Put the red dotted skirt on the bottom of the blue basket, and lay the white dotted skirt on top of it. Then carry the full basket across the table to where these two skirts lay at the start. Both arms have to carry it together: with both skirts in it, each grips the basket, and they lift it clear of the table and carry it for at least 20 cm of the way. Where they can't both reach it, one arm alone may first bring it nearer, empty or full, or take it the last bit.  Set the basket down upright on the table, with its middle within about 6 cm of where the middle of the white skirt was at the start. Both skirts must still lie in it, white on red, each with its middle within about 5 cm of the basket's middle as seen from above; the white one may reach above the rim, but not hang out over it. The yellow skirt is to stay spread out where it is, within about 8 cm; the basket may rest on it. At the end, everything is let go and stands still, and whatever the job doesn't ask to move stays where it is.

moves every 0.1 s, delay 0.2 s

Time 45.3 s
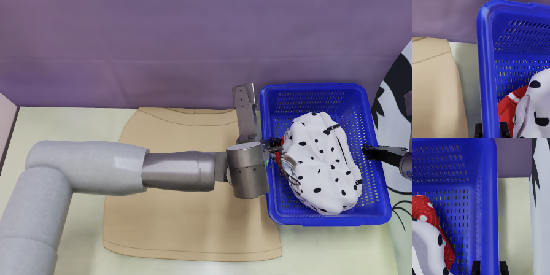C566 R605684325494583555600508499020e633609215 L544685331534577554592460498018e444631294

R505512499 L505504501
R505512499 L505505500
R505512499 L505506500
R504511499 L504506500e504497501
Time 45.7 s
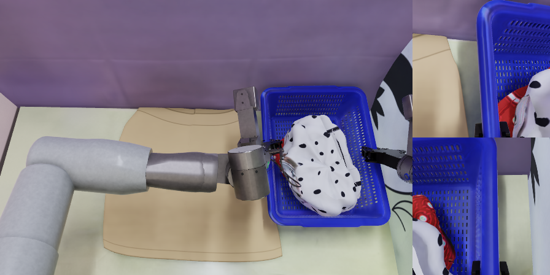C566 R606687325494583555600508499020e633609215 L545688331534577554592460498018e445630295

R503508499 L503504499e503496502
R502505499 L502502498
R502504499 L502502498
R502504499 L502502498
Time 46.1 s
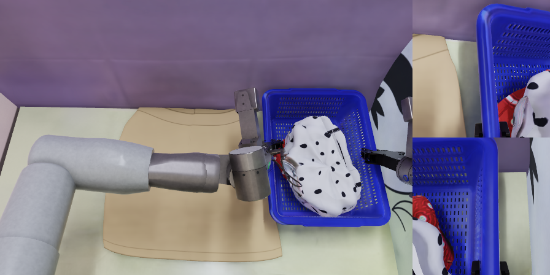C566 R606689325494583555600508498020e633610215 L546689331535576554591460498018e445629295

R502504499 L502502498
R502504499 L502502498
R501504499 L501502498
R501503499 L501502499
R501503499 L501502499
R501502499 L501502499
R501502499 L501502499
R501502499 L501502498
R501502499 L501502498
R501502499 L500502499
L500502499
L501502498
L501502498
L500502499
R501502499500500499519 L500502499500500500522
R501502499500500499519 L500502498500500500522
R500501499499500500515 L499502499500500500517
